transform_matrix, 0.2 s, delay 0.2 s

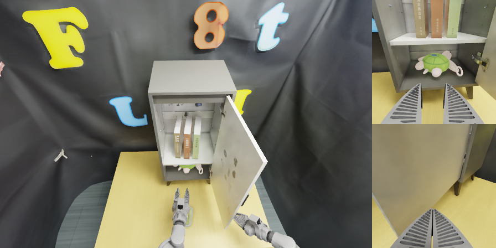R 307 -285 202, 63 58 -51, 68 -74 0, 0. L 455 24 259, 93 -11 -35, -12 -99 -1, 50. Camera -54 39 1400, 70 -5 -71, -6 -100 1
right matrix: 0.376 0.675 0.634 0.307 0.341 -0.737 0.583 -0.285 0.861 -0.003 -0.508 0.202; gripper: 0.000
left matrix: 0.349 -0.122 0.929 0.455 -0.049 -0.993 -0.112 0.024 0.936 -0.007 -0.352 0.259; gripper: 0.050

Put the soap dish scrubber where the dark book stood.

right matrix: 0.363 0.683 0.634 0.331 0.341 -0.731 0.592 -0.276 0.867 0.001 -0.497 0.207
left matrix: 0.555 -0.175 0.813 0.366 -0.101 -0.985 -0.143 0.014 0.826 -0.003 -0.564 0.168; gripper: 0.052
